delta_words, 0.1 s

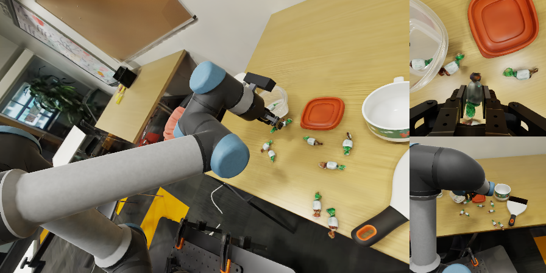R -152 491 398, 13 99 9, 58 0 -81, 18. Camera 585, -54 60 60, 74 67 0

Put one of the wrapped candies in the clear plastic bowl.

R right 1 up 15 away 1 tipaway 0 close 18
